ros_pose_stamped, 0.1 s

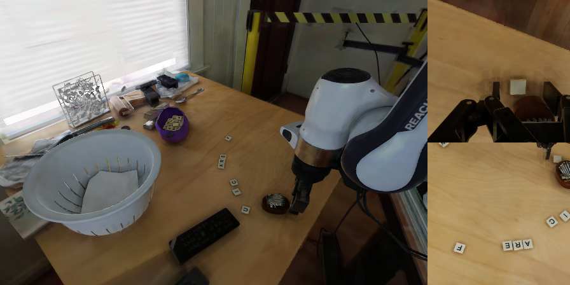R 362 51 17, 0 0 -100, 9 100 0, 54. Camera 478 464 516, 19 -75 -64, -97 -26 2
pose: {position: {x: 0.3624, y: 0.0513, z: 0.0171}, orientation: {x: 0.047, y: 0.999, z: -0.002, w: 0.001}}
gripper: {position: 0.0541}

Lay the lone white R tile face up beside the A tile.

pose: {position: {x: 0.3604, y: 0.0507, z: 0.0170}, orientation: {x: 0.047, y: 0.999, z: -0.002, w: 0.000}}
gripper: {position: 0.0544}
